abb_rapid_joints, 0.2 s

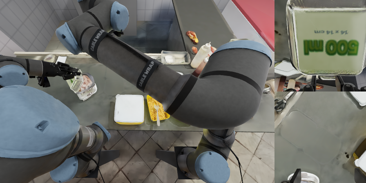R joints -37 -119 -60 -91 90 103, 523 174 289, 0 0 -100, -76 -65 0, 87. L joints -40 -83 -120 -82 46 -72, 474 373 229, 42 -59 -69, 79 61 -4, 35. Camera 67 1 762, 46 1 -89, 1 -100 0
T_ROB_R: MoveAbsJ [-36.8,-118.9,-59.8,-91.4,90.0,102.8], vmax, fine, tool0;
T_ROB_R: g_MoveTo 87.3;
T_ROB_L: MoveAbsJ [-39.8,-83.3,-120.3,-81.7,45.5,-72.2], vmax, fine, tool0;
T_ROB_L: g_MoveTo 35.2;

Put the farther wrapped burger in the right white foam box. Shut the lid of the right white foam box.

T_ROB_R: MoveAbsJ [-40.5,-111.8,-69.3,-88.9,90.1,99.1], vmax, fine, tool0;
T_ROB_R: g_MoveTo 87.6;
T_ROB_L: MoveAbsJ [-65.9,-92.2,-114.1,-60.3,79.1,-106.9], vmax, fine, tool0;
T_ROB_L: g_MoveTo 34.9;
